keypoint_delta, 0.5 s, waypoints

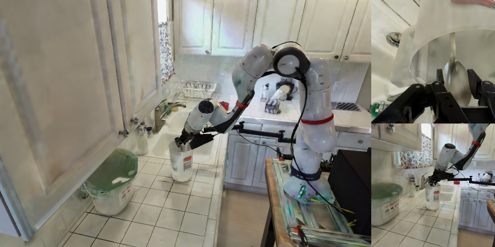R -24 646 1062, -34 83 45, -78 2 -62, 37. Camera 856, 0 44 90, 100 0 0

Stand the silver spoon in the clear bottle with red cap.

R488522503468500475526498521
